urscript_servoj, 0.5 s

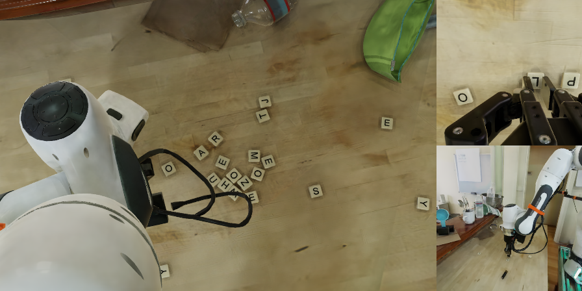R joints 11 7 1 -149 -3 155 9, 422 96 17, -2 -1 -100, -11 99 -1, 17. Camera 219 -35 893, 28 -4 -96, -13 -99 0
servoj([0.1992, 0.1211, 0.0214, -2.5981, -0.0475, 2.7018, 0.1491])
rq_move(206)

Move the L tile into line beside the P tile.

servoj([0.2043, 0.1264, 0.0308, -2.6077, -0.0459, 2.7359, 0.1653])
rq_move(255)
